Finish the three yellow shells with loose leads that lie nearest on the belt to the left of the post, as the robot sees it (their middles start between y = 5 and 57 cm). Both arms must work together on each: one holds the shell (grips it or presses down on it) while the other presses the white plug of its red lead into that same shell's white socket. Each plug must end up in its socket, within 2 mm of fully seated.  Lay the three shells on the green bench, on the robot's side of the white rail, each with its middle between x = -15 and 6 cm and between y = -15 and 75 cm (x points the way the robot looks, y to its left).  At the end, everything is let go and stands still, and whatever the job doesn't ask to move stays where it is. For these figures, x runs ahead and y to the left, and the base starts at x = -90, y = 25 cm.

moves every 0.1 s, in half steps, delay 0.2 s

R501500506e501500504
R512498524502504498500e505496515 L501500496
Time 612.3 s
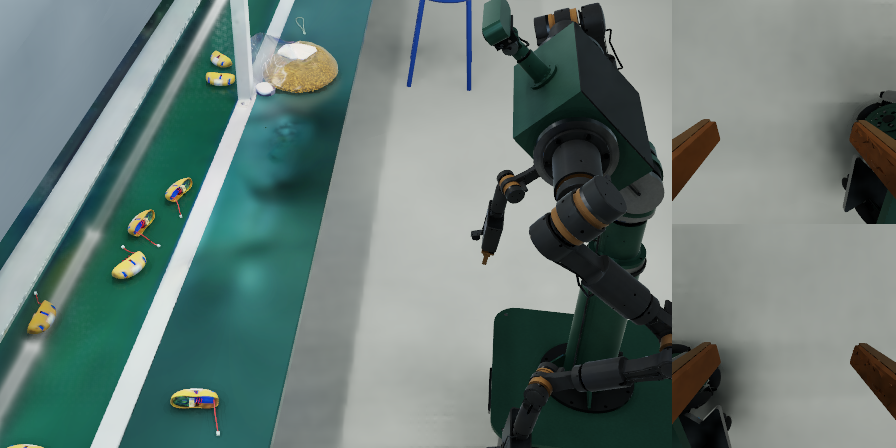C538 R613946782489599501519501598072e687833777 L598944578487599503516499599072e666825560

R519496545502512498500e509494529 L501500496
R524494573504516497500e511490545
R529490595503520495500e513486557
R532482612503526495500e515480570
R533472630506530497500e517470582
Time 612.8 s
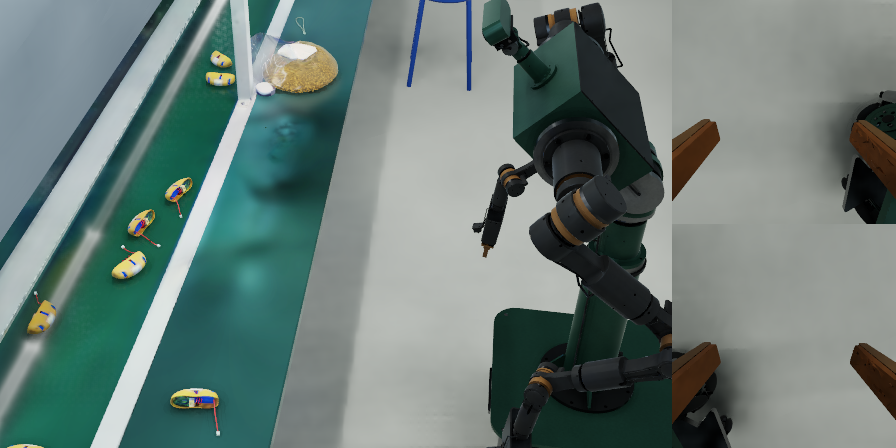C538 R616946793490599502529501596072e688831784 L598944578488599503516499599072e666825560

R532460647506532499500e519462592
R527448658506536499500e516452599
R520432665508538501500e513442605
R511416670509540503500e510430612
R503400670507540505500e504418613
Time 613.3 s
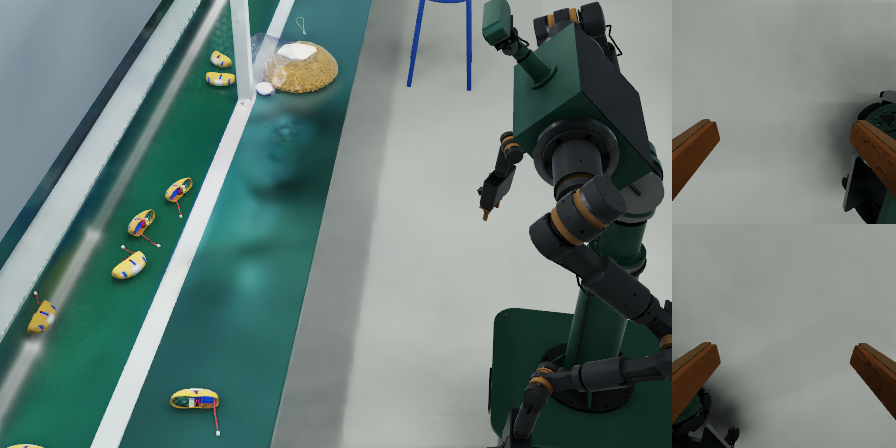C538 R623936828492599508559498581072e692822807 L598944578488599503516499599072e666825560

R488382666508542509500e498406612
R475364658508542509500e491392611
R460350644506540511500e481382606
R444338629504538514500e473372597
R432328606502536514500e464362589
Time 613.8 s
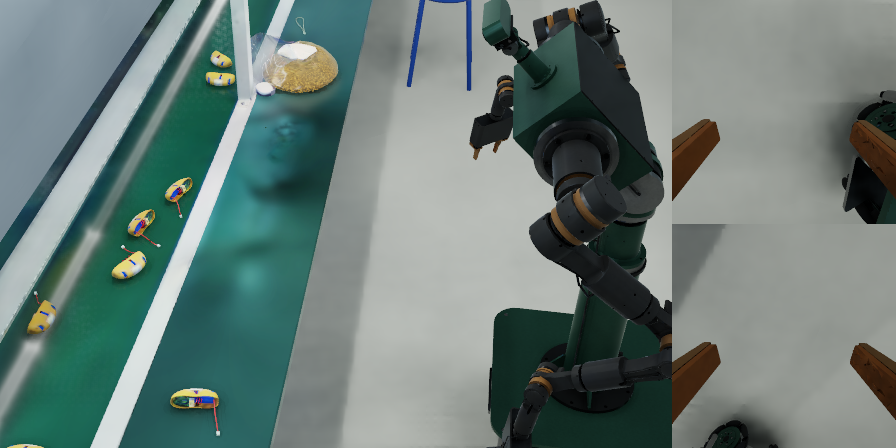C538 R619906870489598515587502549072e691798836 L598944578488599503516499599072e666825560

R418320582500536514500e454354576
R408320555498532514500e443350564
R399320526498528514500e437346549
R394326497496528513500e428346534
R392336469491524509500e420348517
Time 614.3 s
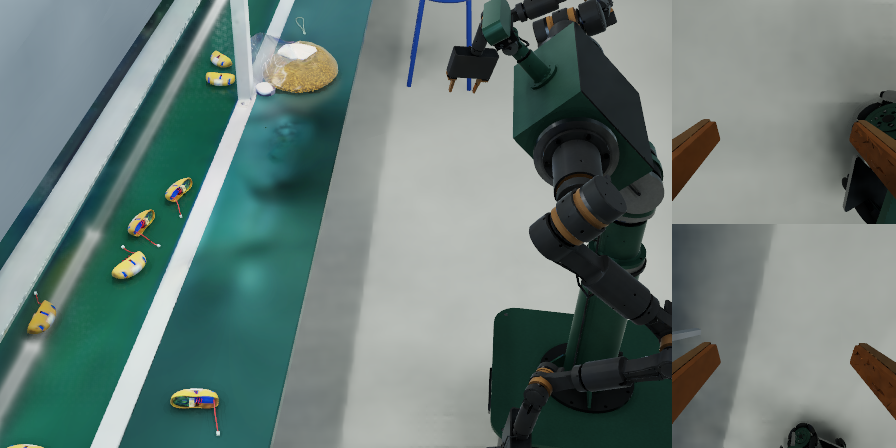C538 R598860891481596518598517514072e680762856 L598944578488599503516499599072e666825560

R393346442491522508500e413350502
R400360419491520506500e413362486
R409376397488518502500e412368472
R420394383489516498500e408374460
R432414369489516496500e409384448
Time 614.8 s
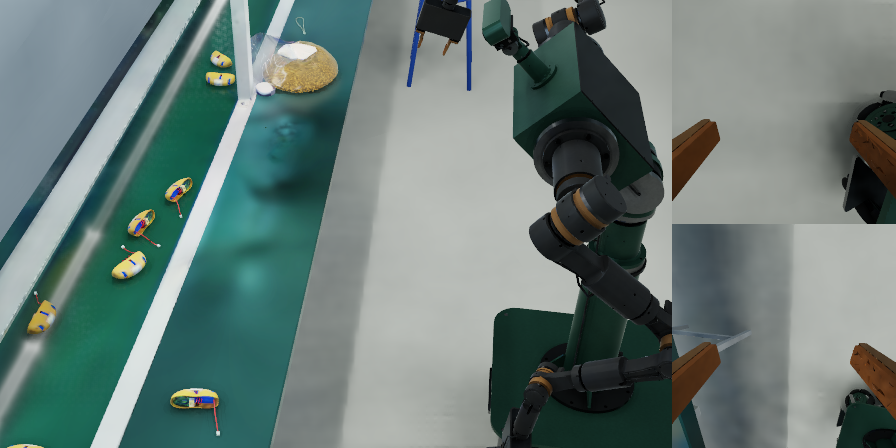C538 R570820876475596513596526487072e659723857 L598944578488599503516499599072e666825560

R446430363489516494500e413396439
R459446361490514489500e416408432
R474460362492512487500e420420428
R487474366494512487500e427430425
R498484375496512486500e435440425
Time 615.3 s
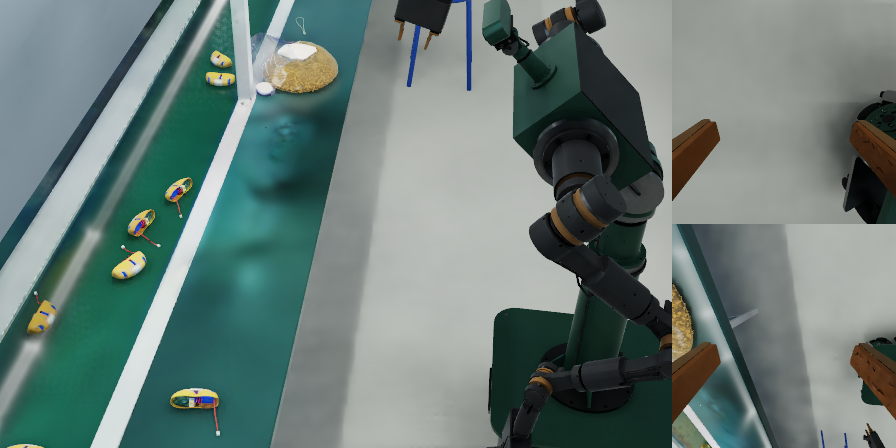C538 R554799840481598505592519467072e637696843 L598944578488599503516499599072e666825560

R508492387495510485500e442452428
R512496401497510484500e448460431
R515500415500510488500e456468438
R519504428500506488500e465476449
R517506445500504490500e473484458
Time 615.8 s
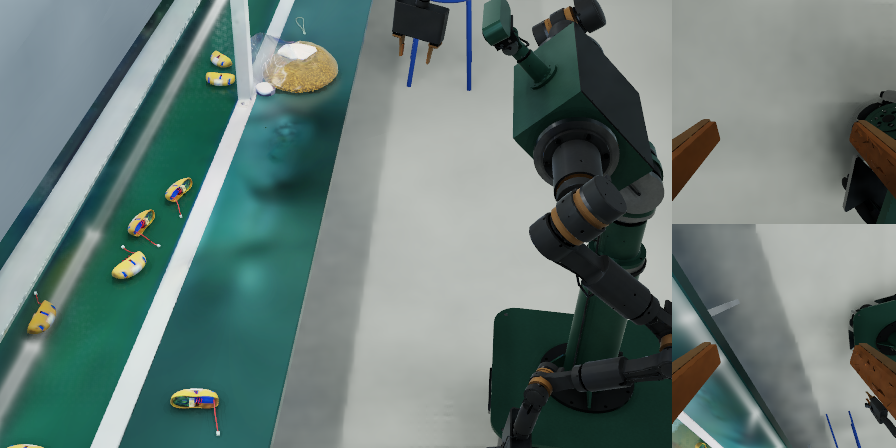C538 R554796809493600500589507454072e622682825 L598944578488599503516499599072e666825560

R514506463501504492500e481488469
R511504480e489494482
R505502493e497498492
R504502499
R504504501
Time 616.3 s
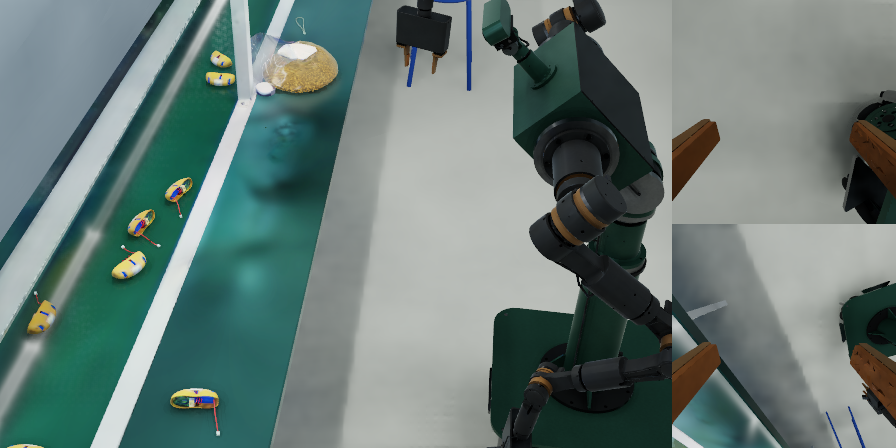C538 R557796798499600500587501450072e616678817 L598944578488599503516499599072e666825560

R504504501
R504502501
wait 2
L497500492498502502500e499500496
L484496474497506505500e498498486
L465490449494510511500e496496474
L447482419489516518500e494492461
L429472398483524521500e489488447
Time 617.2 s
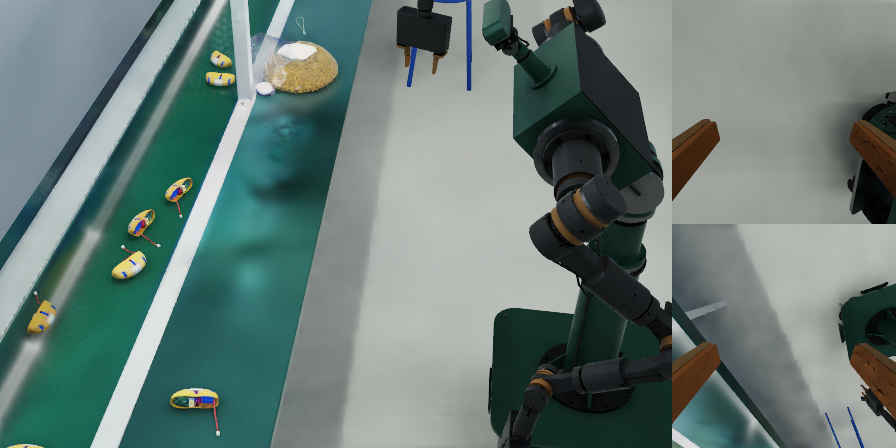C538 R557796798499600500587501451072e616678816 L595943574485599502519501598072e666824558

L408458383480530526500e484484436
L389440374477536532500e480480426
L370418369473544535500e477474419
L354396371470550537500e468468412
L340370384466556542500e461462409
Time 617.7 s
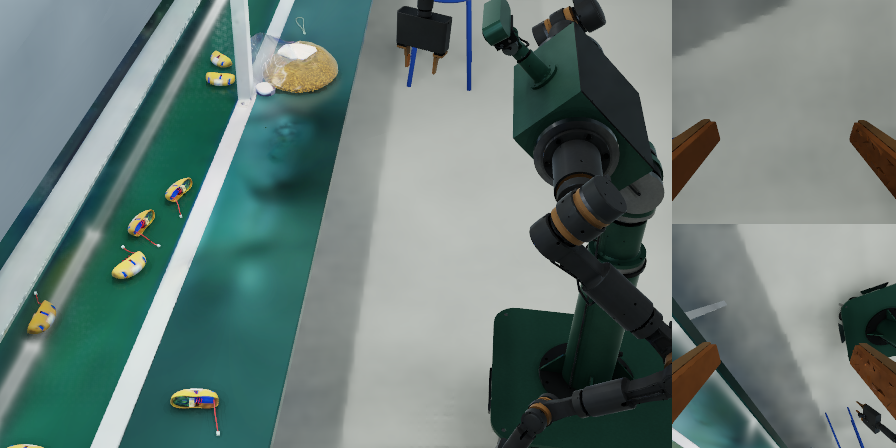C538 R557796798499600500587501451072e616678816 L571932546460591493542525587072e662820542

L333344405460562543500e455454406
L329322434458568543500e446448405
L329302469455574546500e439444409
L339286506451580548500e431438412
L358280547449584549500e422432417
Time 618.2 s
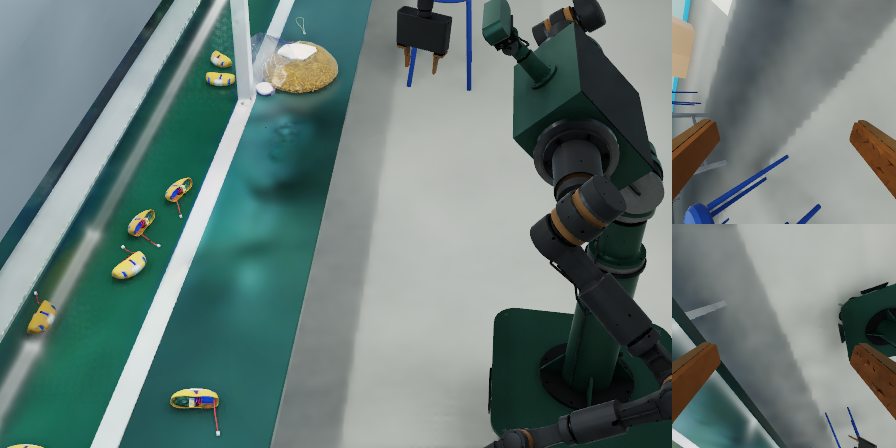C538 R557796798499600500587501451072e616678816 L526891522424565501560570538072e650808518

L382280584447588549500e415426424
L410282622447590549500e408420432
L445298649445592549500e404420442
L482318669445596549500e399420453
L520342675447598551500e397420464
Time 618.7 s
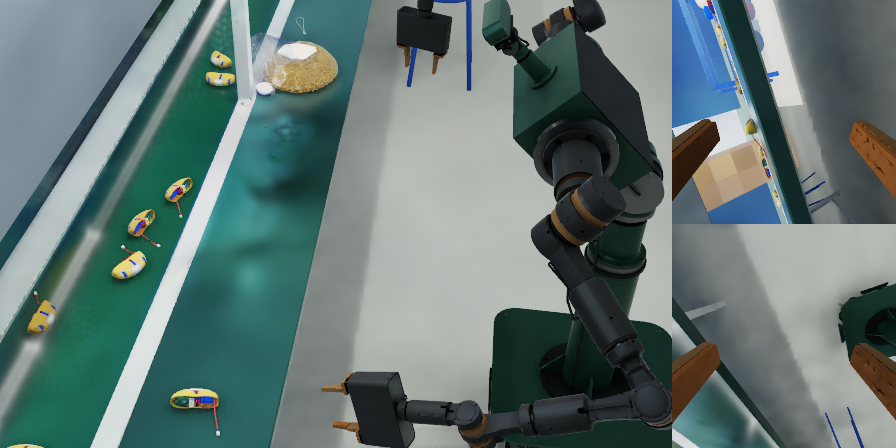C538 R557796798499600500587501451072e616678816 L495832543419536545518590460072e629790499

L552368674449598551500e397420476
L581394665451596548500e397422486
L605418647455596548500e398424496
L619442623459596545500e400426506
L627464599460594541500e403432515
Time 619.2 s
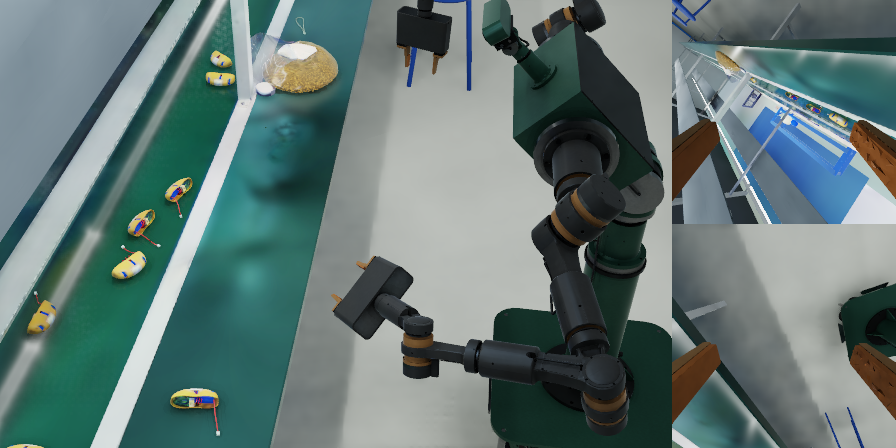C538 R557796798499600500587501451072e616678816 L508796588465540585432551448072e603769491

L629480573462590539500e406438523
L623488547467586536500e413442528
L609490525471582533500e420446533
L599500509472576527500e427454536
L585504497476570524500e433458537
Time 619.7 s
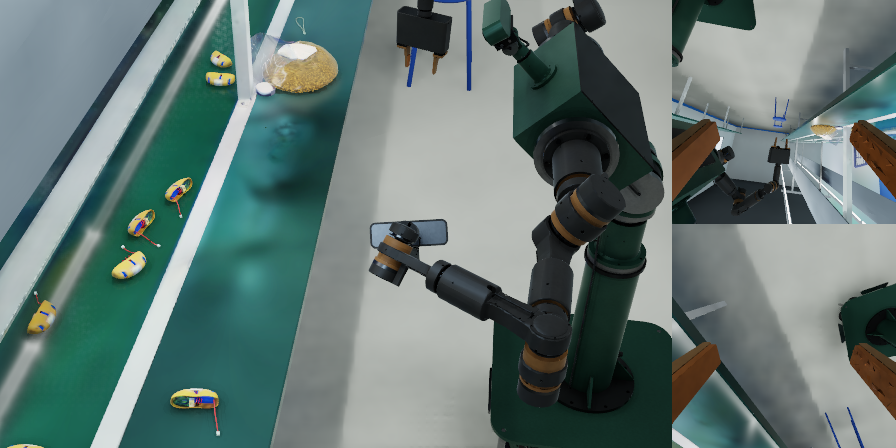C538 R557796798499600500587501451072e616678816 L542788607518566573402510514072e579752496

L569504489479562522500e443464535
L556502483482554517500e453470534
L544502483484546513500e460476529
L530502485487536510500e468482525
L520500487493526507500e480488517
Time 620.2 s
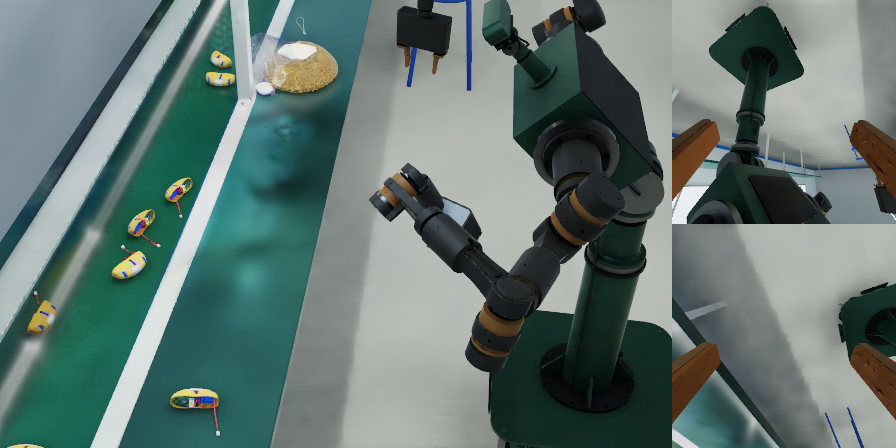C538 R557796798499600500587501451072e616678816 L562789605537583541425501567072e564743504

L511500492497514505500e491494508
L504500497e495498505
hold
hold
hold
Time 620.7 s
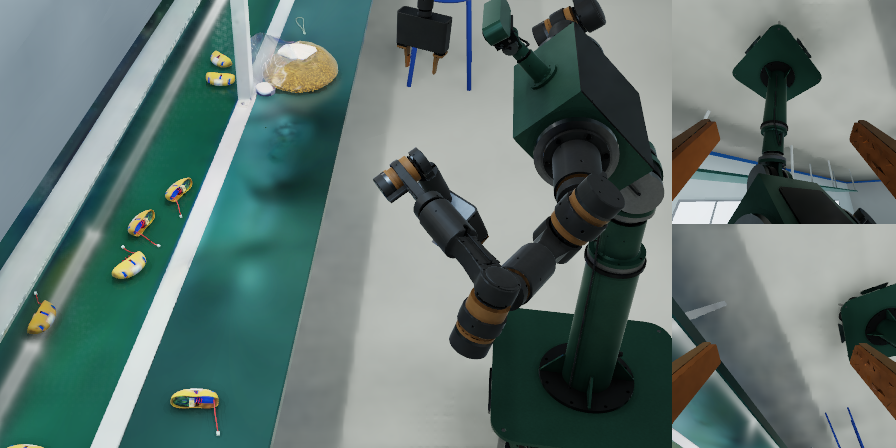C538 R557796798499600500587501451072e616678816 L565789602539587530437501578072e560740508

hold
B504503500
B508506500
B512509500
B515511500
B515513500
B516513500
B515513500
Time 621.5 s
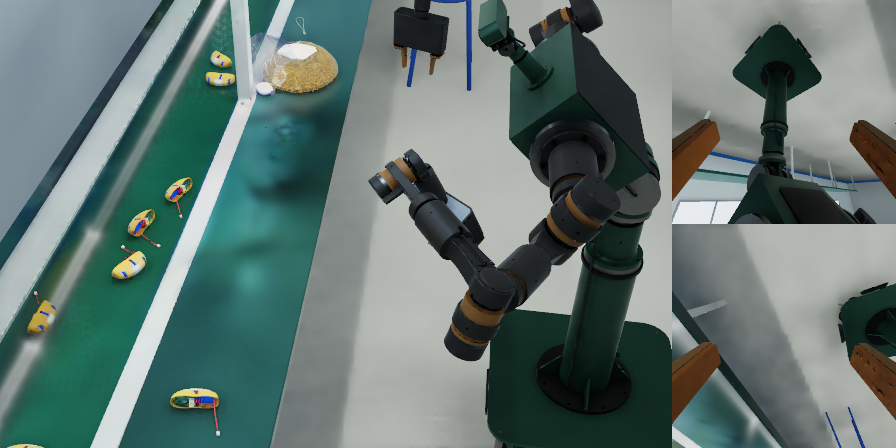C538 R554796796499600500587501451072e614678815 L563789601539587530437501578072e557740506

B516513500
B516513500
B516513500
B516513500
B516513500
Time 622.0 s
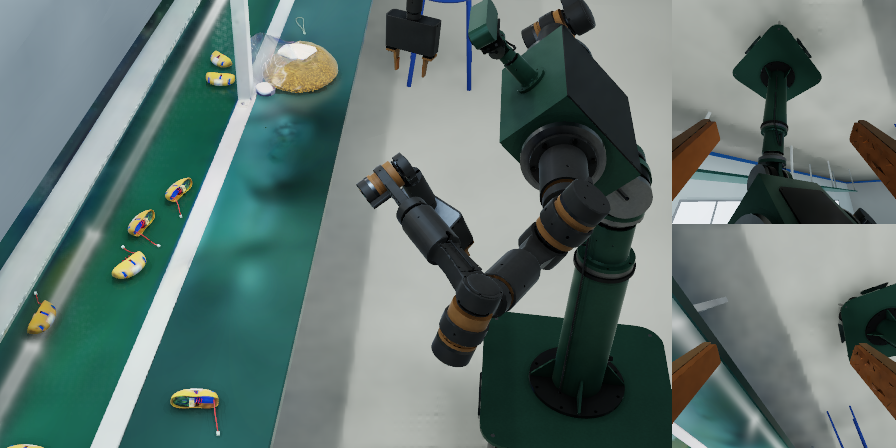C538 R549796793499600500587501451072e608678812 L557789598539587530437501578072e552740503

B516513500
B515513500
B515512500
B515512500
B516512500
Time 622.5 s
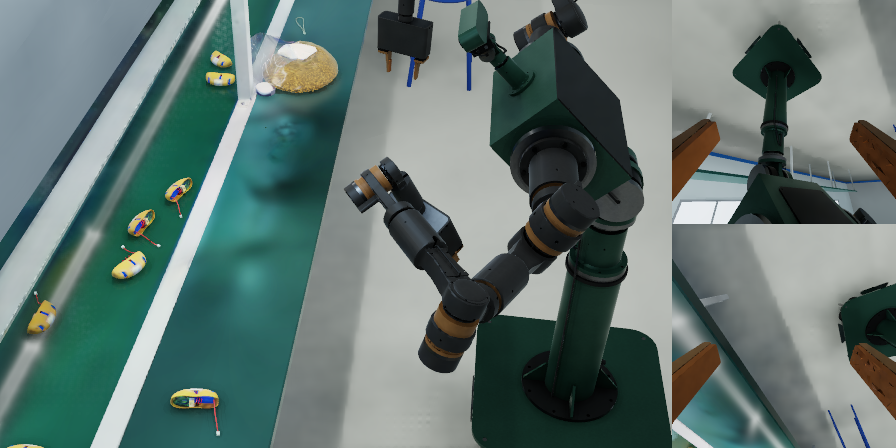C538 R544796790499600500587501451072e603678809 L552789595539587530437501578072e547740500

B516513500
B516513500
B516513500
B516513500
B516513500
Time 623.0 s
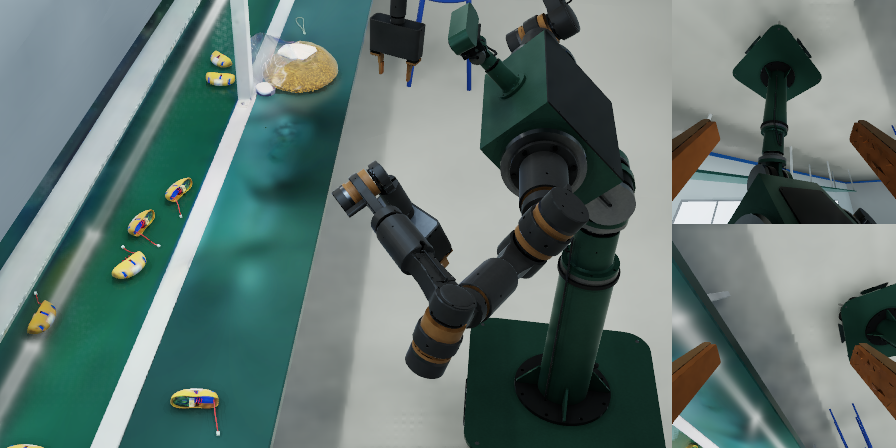C538 R538796787499600500587501451072e597678806 L547789592539587530437501578072e541740497

B516513500
B516513500
B516513500
B515513500
B515513500
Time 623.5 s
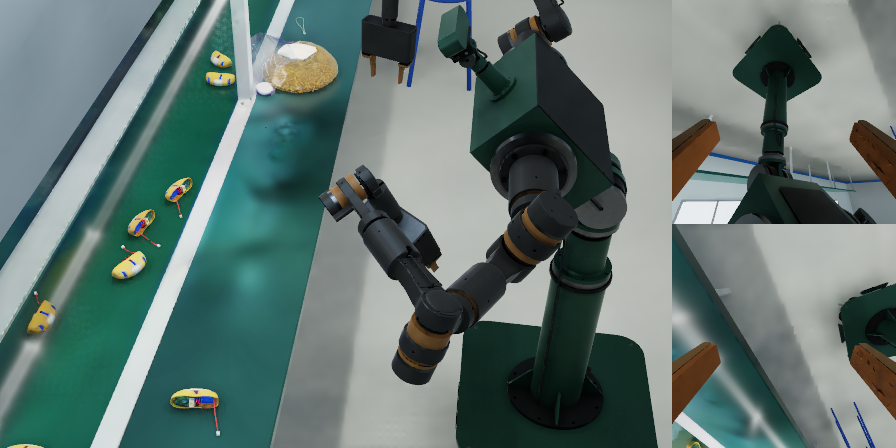C538 R533796784499600500587501451072e592678802 L541789589539587530437501578072e536740494

B515513500
B516513500
B516513500
B516513500
B516513500
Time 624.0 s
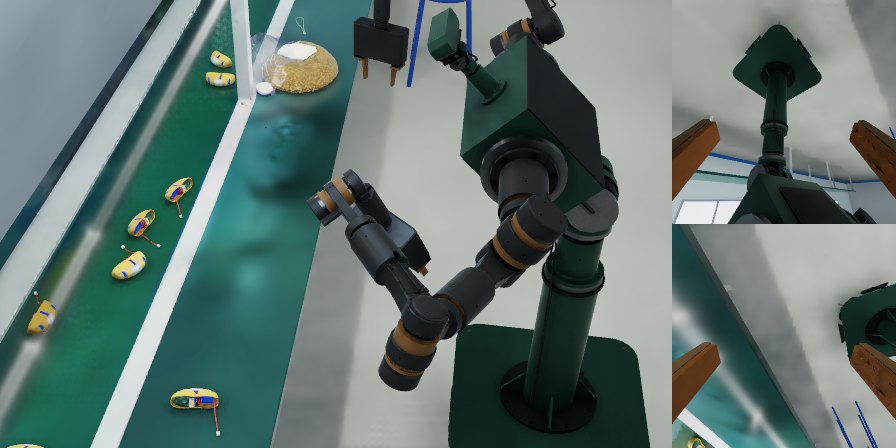C538 R528796781499600500587501451072e587678799 L536789585539587530437501578072e531740491

B516512500
B516512500
B516512500
B516513500
B515513500
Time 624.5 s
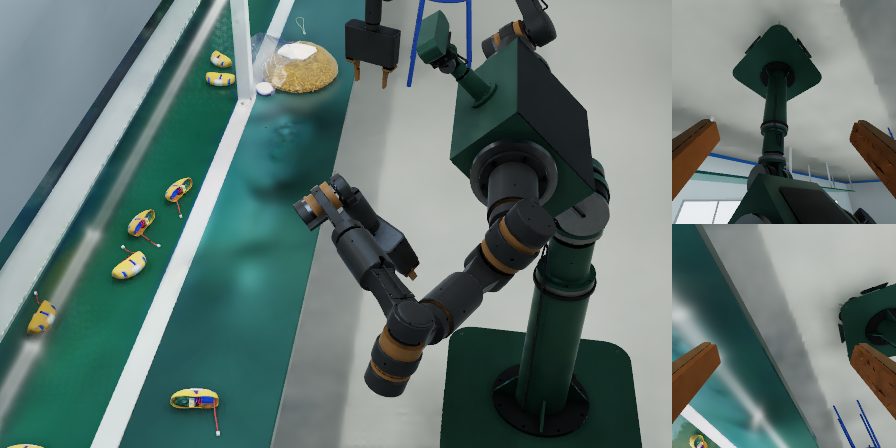C538 R522796778499600500587501451072e581678796 L530789582539587530437501578072e525740488

B515513500
B515513500
B516513500
B516513500
B516513500
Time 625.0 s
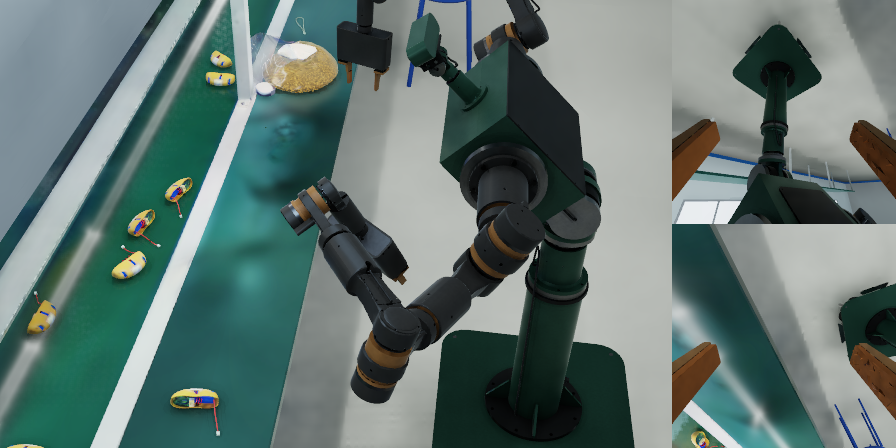C538 R517796775499600500587501451072e576678793 L525789579539587530437501578072e520740485

B516513500
B516513500
B516513500
B516513500
B516513500
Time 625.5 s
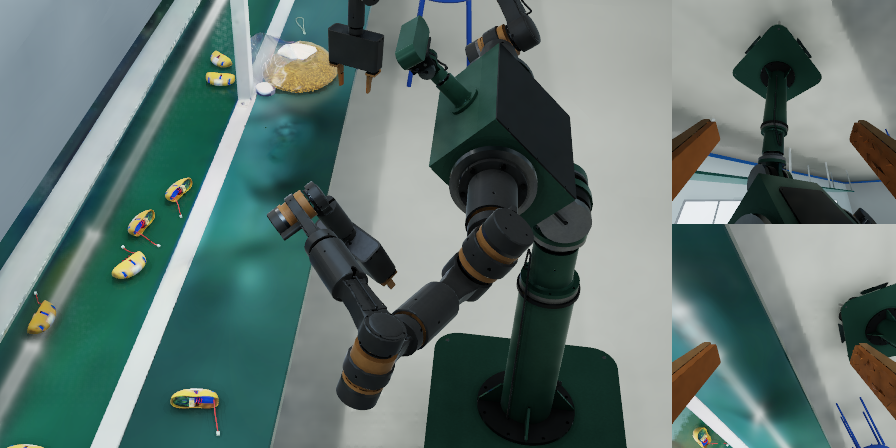C538 R511796771499600500587501451072e571678790 L520789576539587530437501578072e515740482

B516513500
B516513500
B515513500
B515513500
B515512500
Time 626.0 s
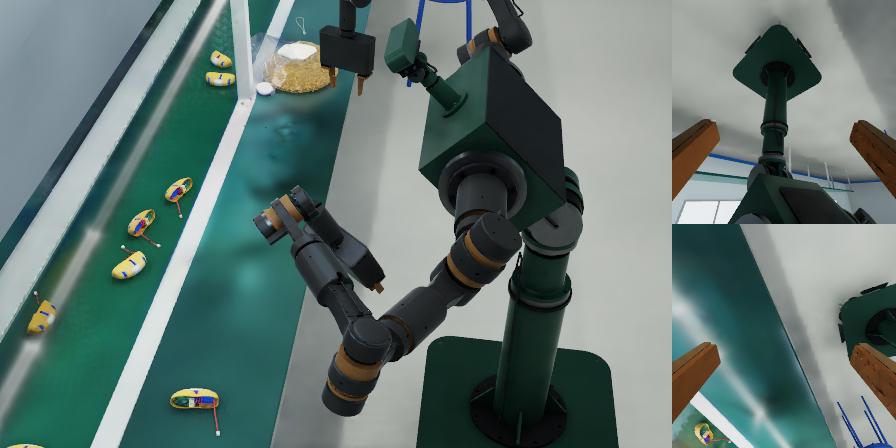C538 R506796768499600500587501451072e565678787 L514789573539587530437501578072e509740478

B516512500
B516512500
B516513500
B516513500
B516513500
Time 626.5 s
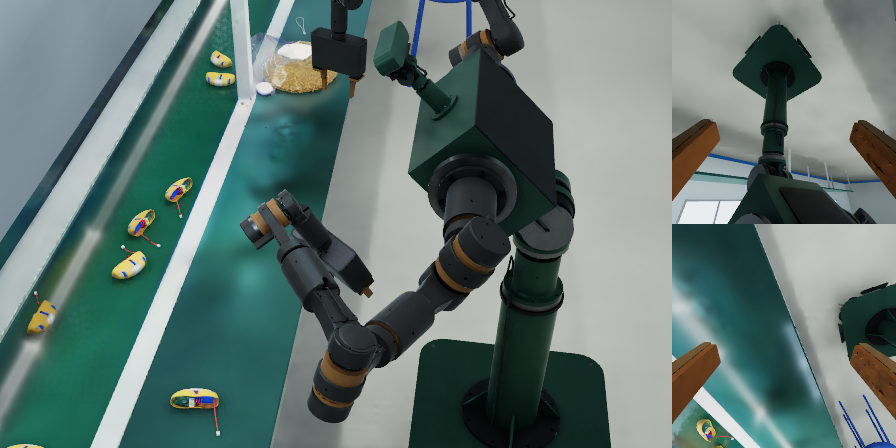C538 R501796765499600500587501451072e560678784 L509789570539587530437501578072e504740475

B516513500
B516513500
B516513500
B516513500
B516513499
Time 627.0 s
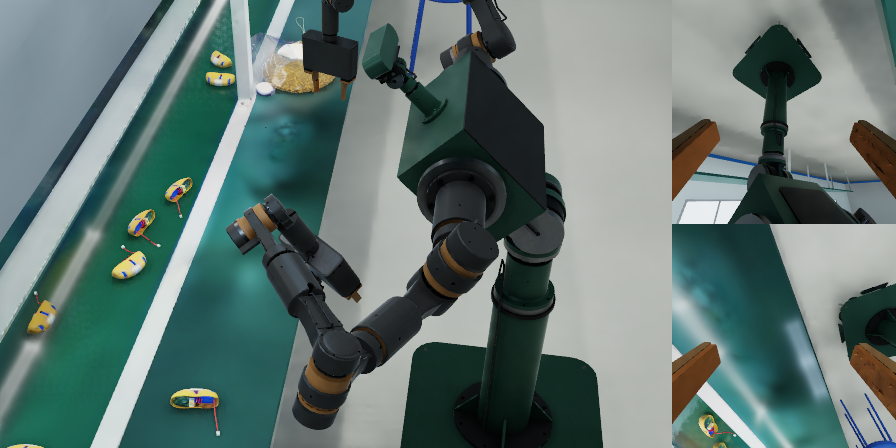C538 R495796762499600500587501451072e554678781 L504789567539587530437501578072e498740472

B515513500
B515513500
B515513500
B516513500
B516513500
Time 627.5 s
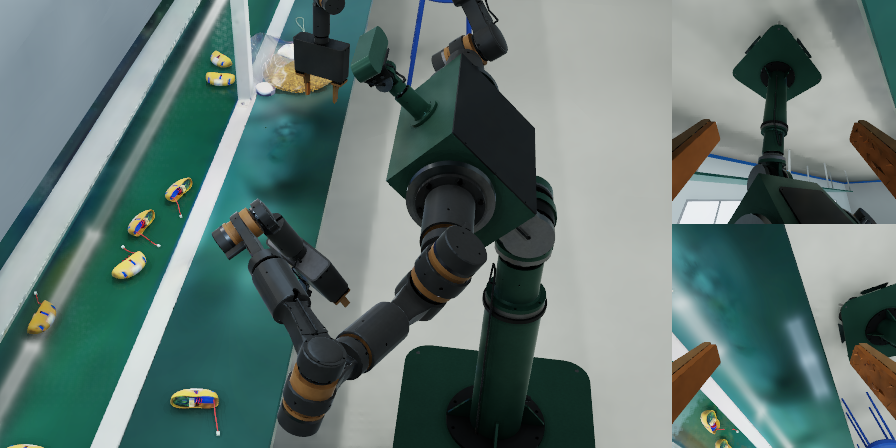C538 R490796759499600500587501451072e549678778 L498789564539587530437501578072e493740469

B516513500
B516513500
B516512500
B516512500
B516512500
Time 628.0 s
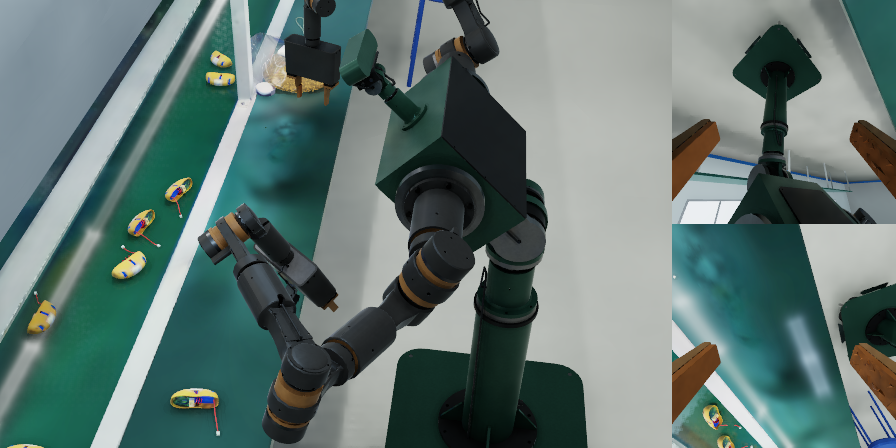C538 R485796756499600500587501451072e544678774 L493789560539587530437501578072e488740466

B515513500
B515513500
B515513500
B516513500
B516513500
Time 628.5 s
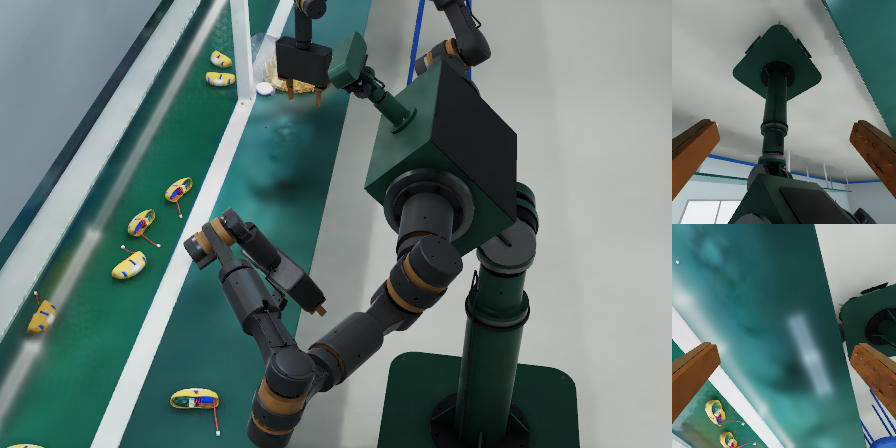C538 R479796753499600500587501451072e538678771 L488789557539587530437501578072e482740463

B516513500
B516513500
B516513500
B516513500
B516513500
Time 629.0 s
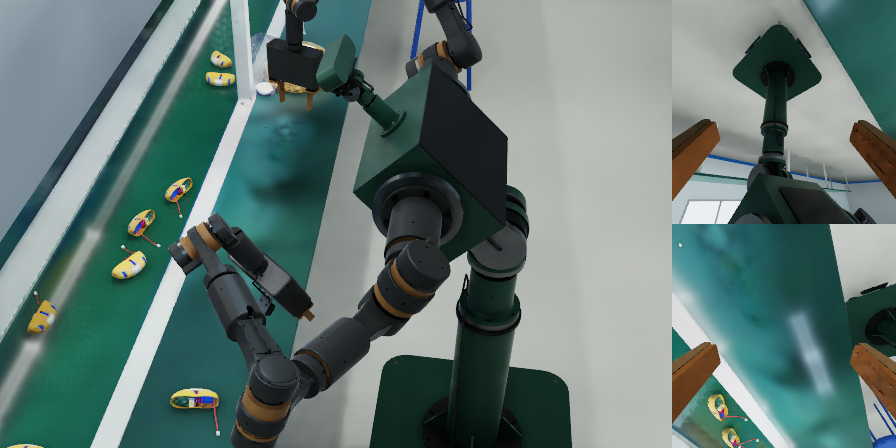C538 R474796750499600500587501451072e533678768 L482789554539587530437501578072e477740460

B516513500
B516513500
B515513500
B515513500
B515513500
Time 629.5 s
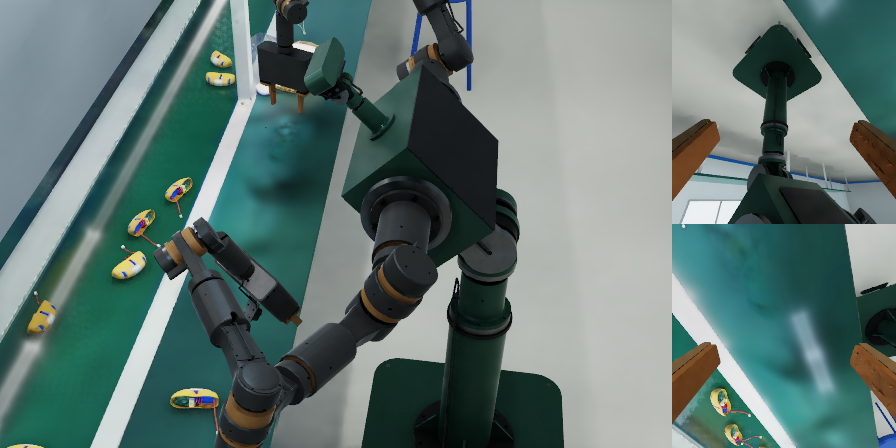C538 R468796747499600500587501451072e528678765 L477789551539587530437501578072e471740457

B516512500
B516512500
B516512500
B516513500
B516513500
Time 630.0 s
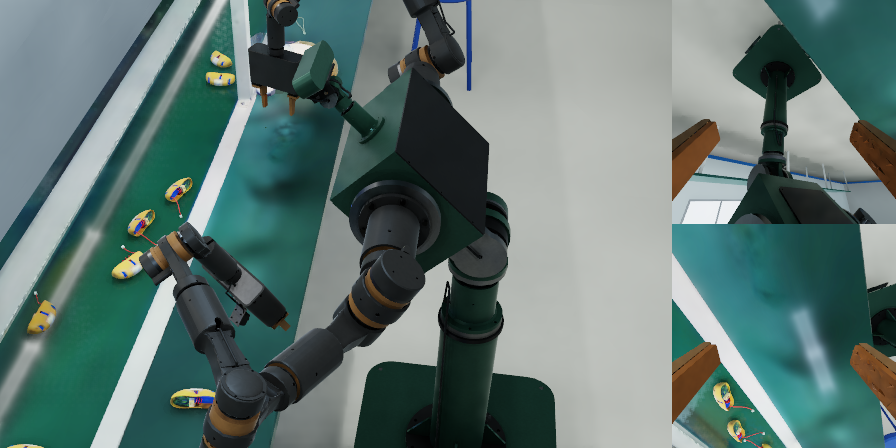C538 R463796743499600500587501451072e522678762 L471789548539587530437501578072e466740454

B516513500
B516513500
B516513500
B516513500
B516513500
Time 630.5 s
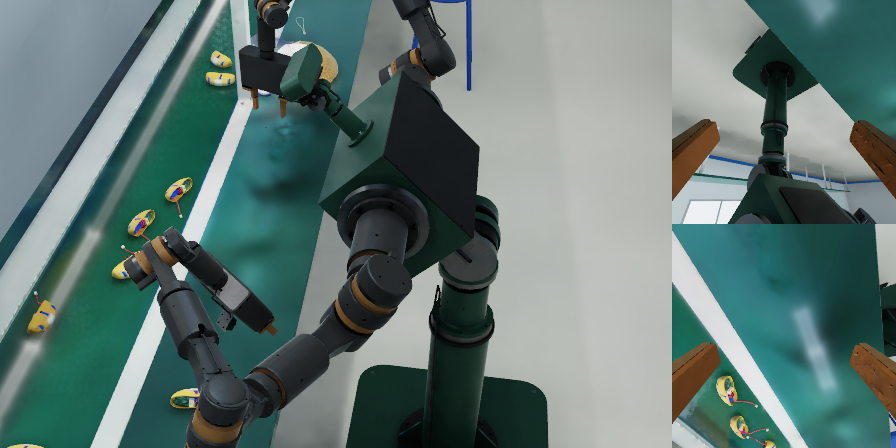C538 R458796740499600500587501451072e517678759 L466789545539587530437501578072e461740450

B515513500
B515513500
B515513500
B516513500
B516513500
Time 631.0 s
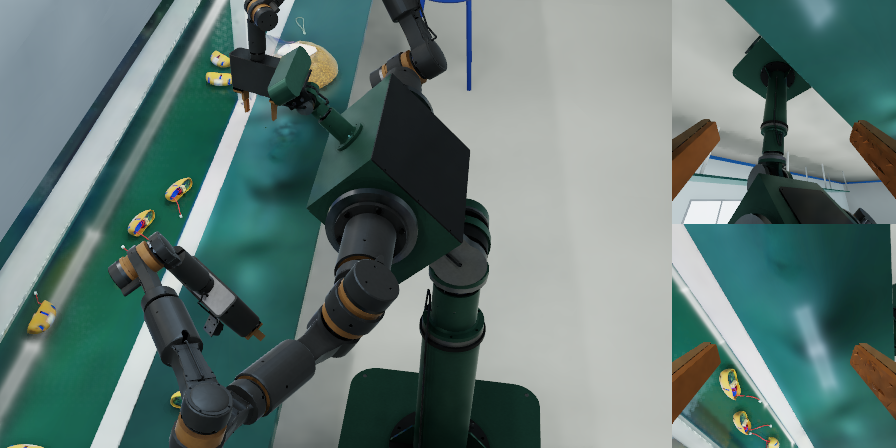C538 R452796737499600500587501451072e511678756 L461789542539587530437501578072e455740447

B516513500
B516513500
B516513500
B516512500
B516512500
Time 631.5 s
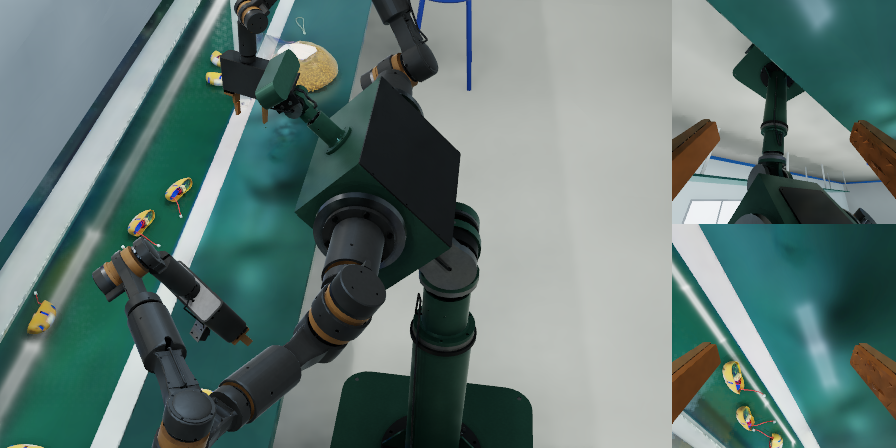C538 R447796734499600500587501451072e506678753 L455789539539587530437501578072e450740444

B516513500
B515513500
B515513500
B515513500
B516513500
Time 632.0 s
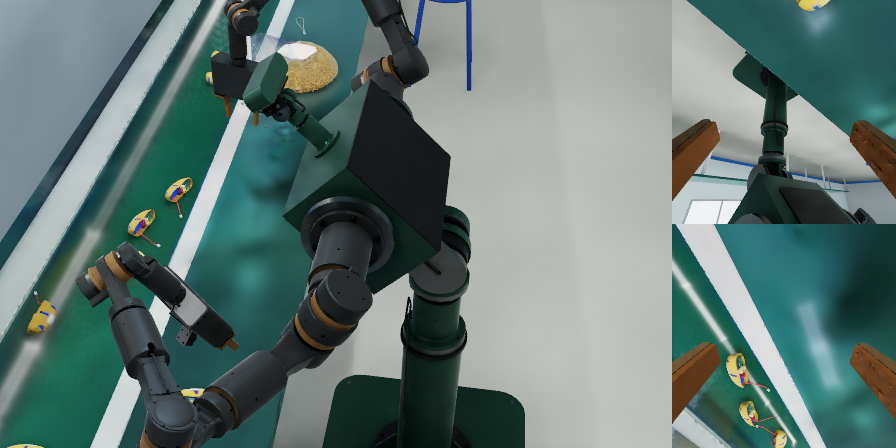C538 R442796731499600500587501451072e501678750 L450789536539587530437501578072e445740441

B516513500
B516513500
B516513500
B512510500
B508506500
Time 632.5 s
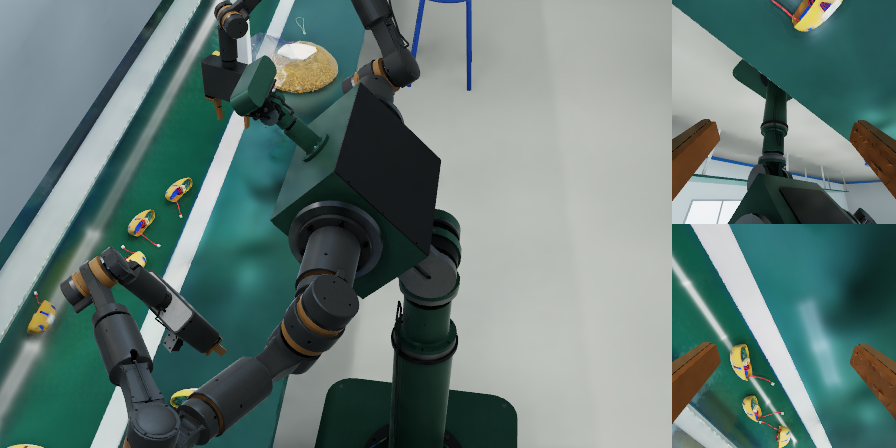C538 R436796728499600500587501451072e496678747 L445789533539587530437501578072e440740438

B504503500
hold
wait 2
L495502507e491496508
L482504527498498498500e472488525
L468508556e447480549
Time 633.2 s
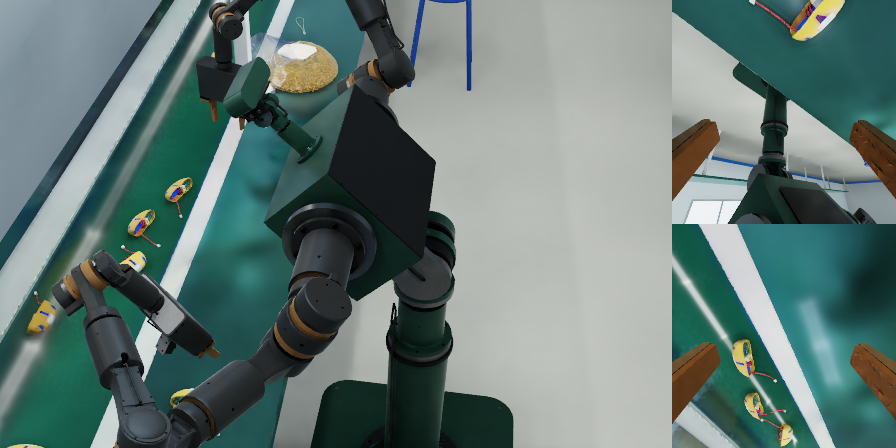C538 R434796727499600500587501451072e493678745 L442789531539587530437501578072e436740438

L456516582499500496500e428474572
L452524605e416474596
L453534623e411480615
L461544636498502498500e416486633
L472554642e423494642
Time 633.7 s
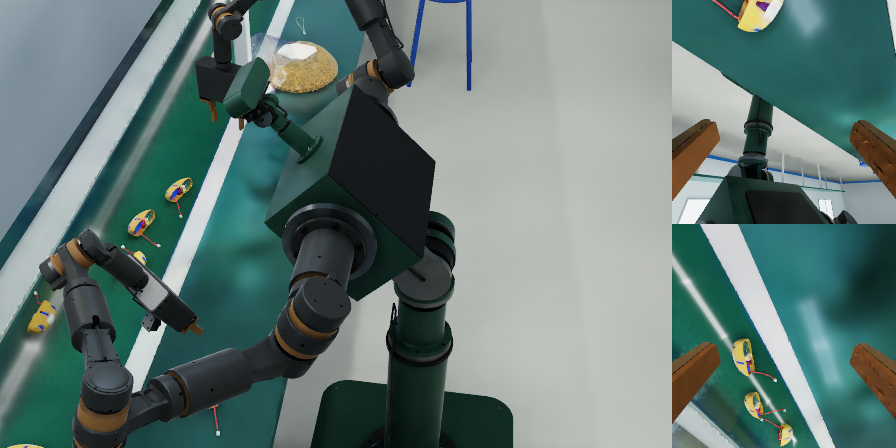C538 R434796726499600500587501451072e493678745 L432792552539587531436502577072e421735454

L484558640498502500500e437504641
L496556630e454510633
L506550614500502502500e468512616
L508540588e482512588
L508524551e490508554
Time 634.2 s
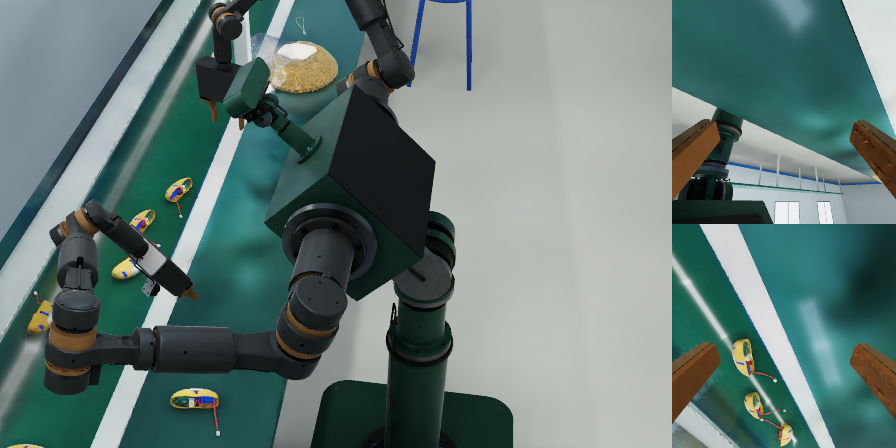C538 R434796726499600500587501451072e493678745 L426805588539587530437502577072e405734488

L505510517e497504521
hold
hold
hold
hold
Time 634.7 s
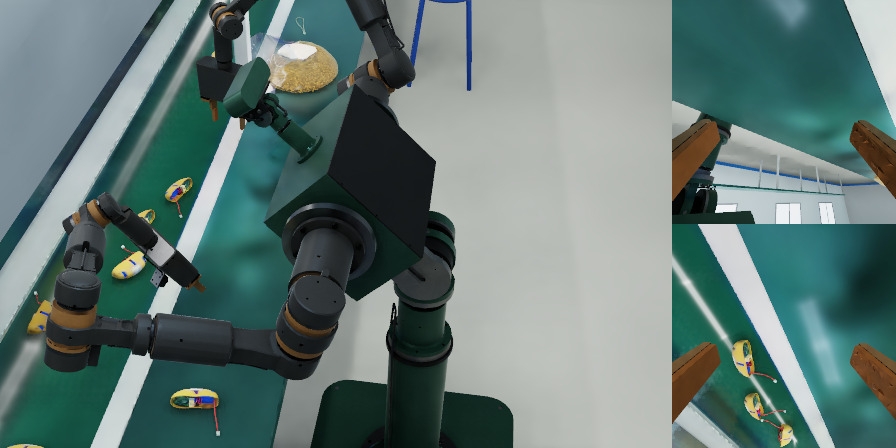C538 R434796727499600500587501451072e491679745 L427810597539587530438501578072e402735499

R485506496e484506499
R445520485502498500500e440520493
R399540466504498501500e393542487
R377562443e363566482
R383578428e363582480
R405576428495500497500e385584480
R445554448493502497500e429558487
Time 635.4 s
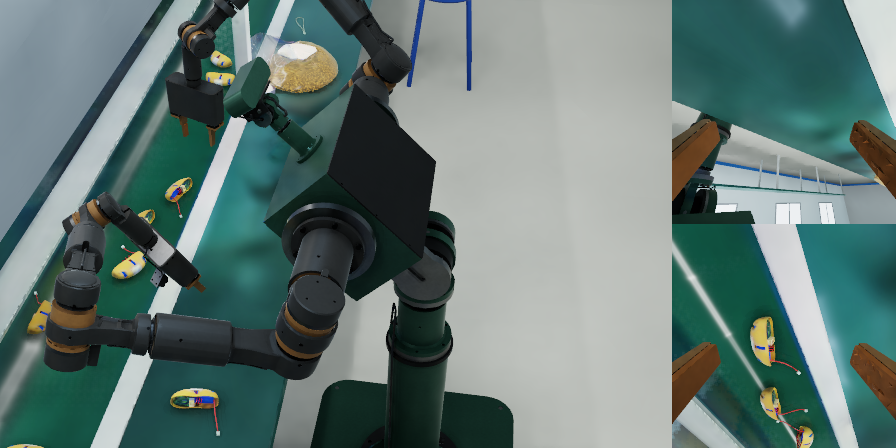C538 R413806718498600502587502451072e472687743 L427810597539587530438501578072e402735499

R480524479e473524494
R497506494
hold
hold
hold
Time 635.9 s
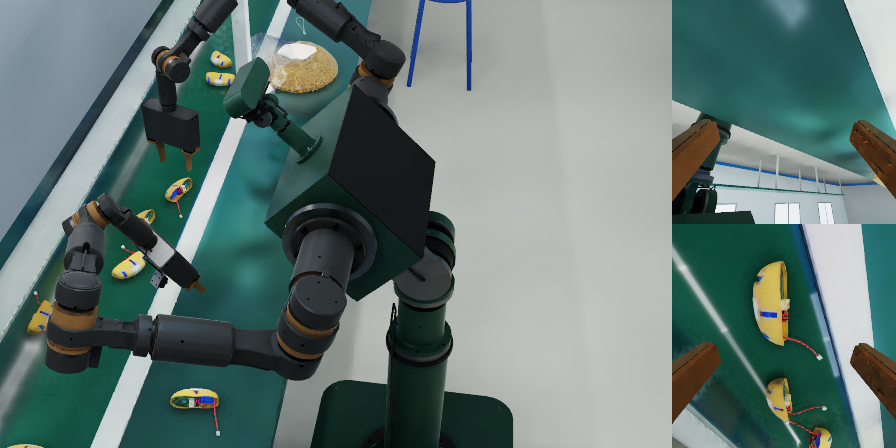C538 R402815709500600500587500451072e457698740 L427810597539587530437501578072e403735498

R496512503502500500486 L500502502500502502464
R492522501500498500486 L500502502500502502464
R492528501500498500493 L500500500500500500473
R492528503 L500500500500500500485
R492528501 L500500500500500500495
R494520501
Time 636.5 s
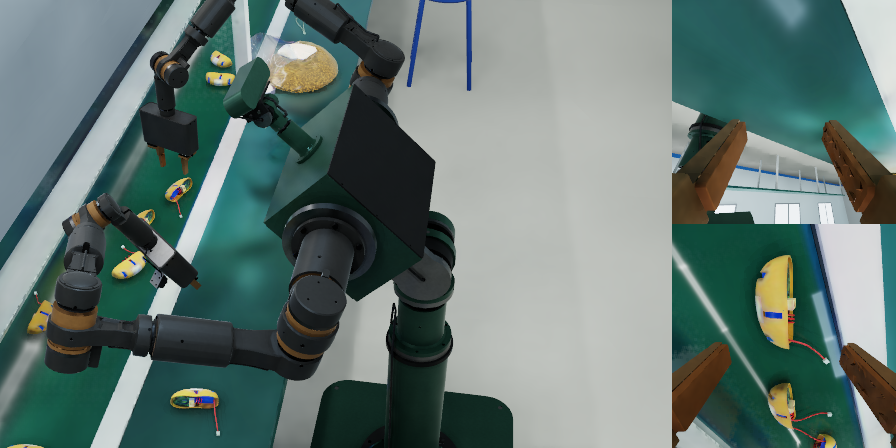C538 R400819709500600500587500451059e455701739 L427810597539587530437501578040e403735499

R496520501
R494526501
R494528503
R496524503
R496522501
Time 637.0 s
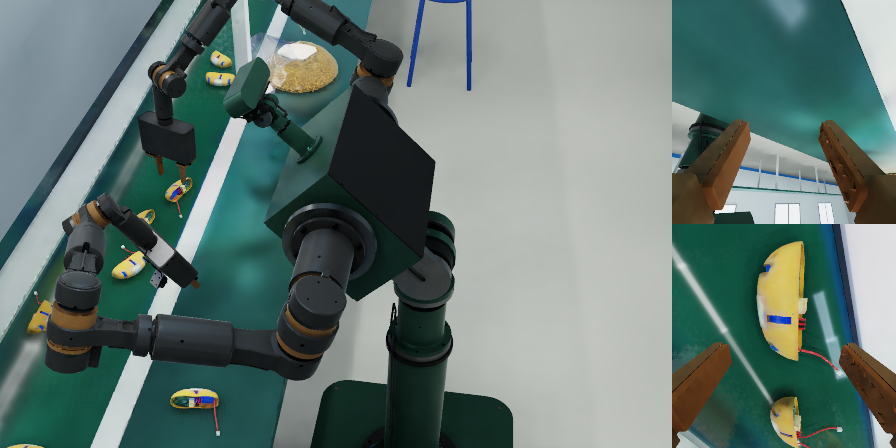C538 R399825710500600500587500452059e452704738 L427810597539587530437501578037e403735499

R496520501
R498516502
R500514502500498500500
R500514500
R498514500
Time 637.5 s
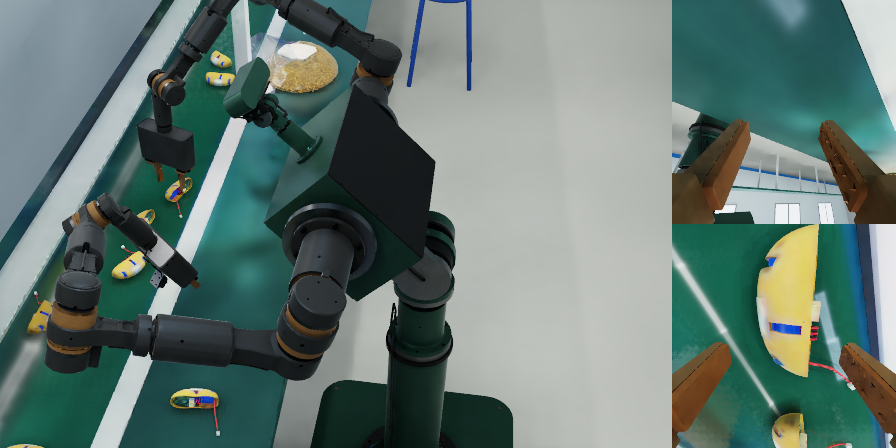C538 R398830710499600500588500452059e449707738 L427810597539587530437501578037e403735499

R500512500
R500510500
R500510500
R500510502
R500508502
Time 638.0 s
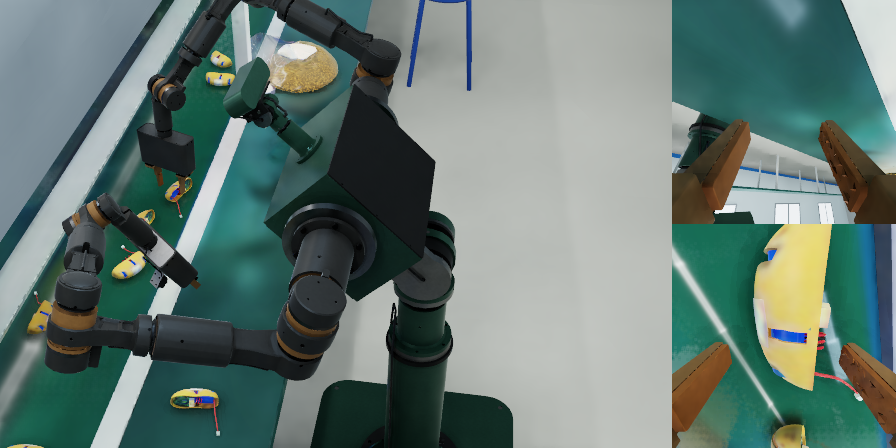C538 R397833710499600500588500452059e448709737 L427810597539587530437501578037e403735499

R500508500
R500508500
R500506500
R500506500
R500506502
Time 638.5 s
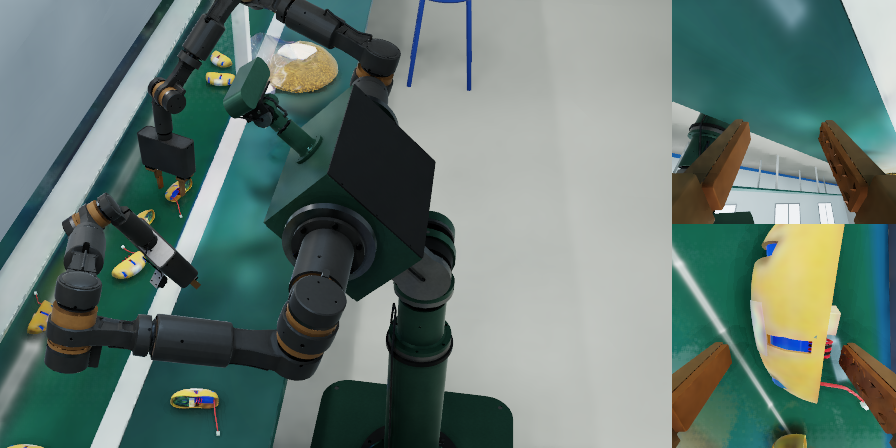C538 R397835710500600500588500452059e447710737 L427810597539587530437501578037e403735499

R500506502
R498504500
R500504500
R500506500
R500506500
